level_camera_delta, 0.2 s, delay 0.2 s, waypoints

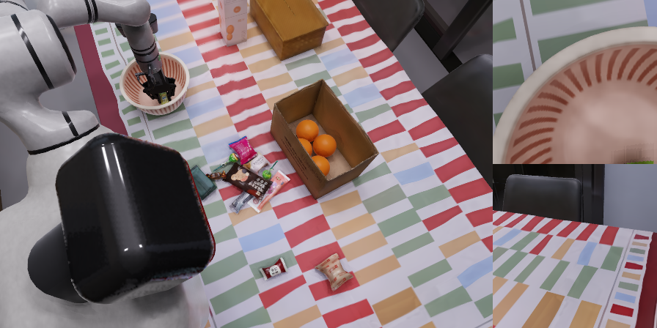R 308 679 -205, 55 57 61, 73 2 -68, 62. L -235 798 545, 1 100 -1, 98 0 21, 22. Camera 829, 0 92 39, 100 0 0

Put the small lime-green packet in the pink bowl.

L498504500500500501498
